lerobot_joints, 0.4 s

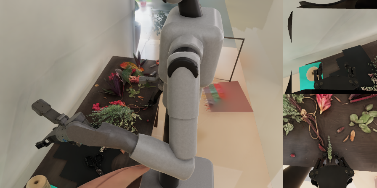R joints -36 50 -38 -123 53 23 -46, 166 -191 20, 44 6 -90, 16 -99 1, 27. L joints 9 25 -18 -116 -9 57 -33, 461 322 231, 77 -22 -60, -27 -96 1, 72. Camera -2 744 848, 18 -76 -62, -97 -23 0
{"right_j1.pos": -36.1, "right_j2.pos": 49.6, "right_j3.pos": -37.9, "right_j4.pos": -123.4, "right_j5.pos": 53.0, "right_j6.pos": 22.9, "right_j7.pos": -45.7, "right_grip.pos": 37, "left_j1.pos": 8.5, "left_j2.pos": 24.8, "left_j3.pos": -18.4, "left_j4.pos": -116.3, "left_j5.pos": -8.7, "left_j6.pos": 57.2, "left_j7.pos": -33.5, "left_grip.pos": 100}

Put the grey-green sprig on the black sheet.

{"right_j1.pos": -35.7, "right_j2.pos": 49.2, "right_j3.pos": -38.2, "right_j4.pos": -122.4, "right_j5.pos": 52.6, "right_j6.pos": 22.6, "right_j7.pos": -45.0, "right_grip.pos": 36, "left_j1.pos": 8.5, "left_j2.pos": 24.8, "left_j3.pos": -18.4, "left_j4.pos": -116.3, "left_j5.pos": -8.7, "left_j6.pos": 57.2, "left_j7.pos": -33.5, "left_grip.pos": 100}
